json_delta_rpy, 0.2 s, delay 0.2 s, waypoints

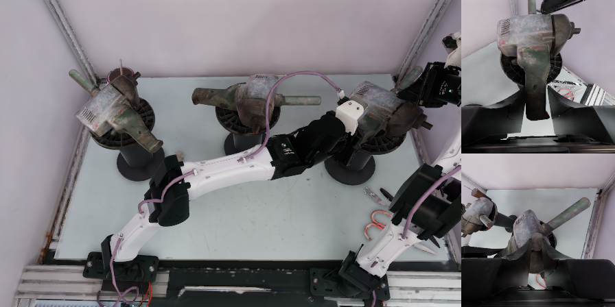R 406 -413 315, 74 47 -48, 32 -88 -35, 24. L 301 -281 247, 63 -71 -31, -71 -69 12, 47. Camera -192 -49 967, 52 8 -85, 8 -100 -4

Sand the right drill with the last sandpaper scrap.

{"right": {"position": {"x": -5.0, "y": -0.4, "z": -5.0}, "rotation": {"roll": -1.7, "pitch": 3.0, "yaw": -1.5}, "grip": 0.00}, "left": {"position": {"x": 0.9, "y": 1.8, "z": 0.3}, "rotation": {"roll": -0.5, "pitch": 0.5, "yaw": -0.1}, "grip": 0.01}}
